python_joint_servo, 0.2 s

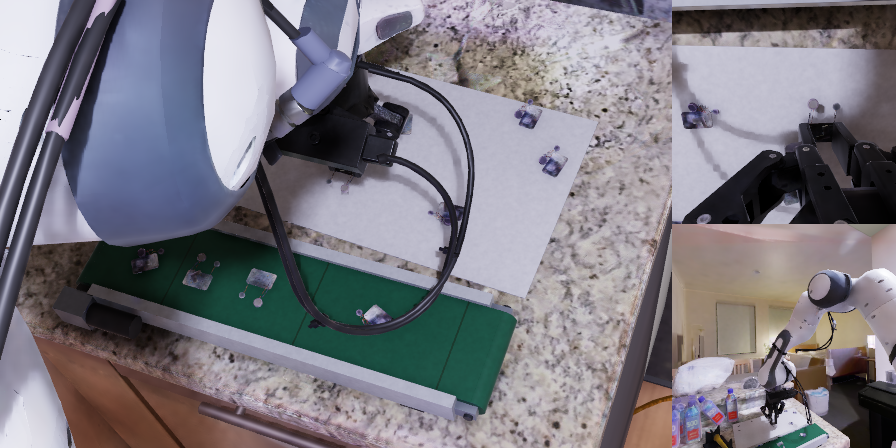R joints -3 29 1 -122 0 151 15, 576 -24 43, 1 0 -100, 30 96 0, 21. Camera 9 -204 863, 51 19 -84, 10 -98 -16
arm.servo_j([-0.055, 0.498, 0.015, -2.129, -0.009, 2.639, 0.267])
arm.gripper.move(0.021)

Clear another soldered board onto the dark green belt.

arm.servo_j([-0.048, 0.330, 0.014, -2.327, -0.013, 2.653, 0.280])
arm.gripper.move(0.000)
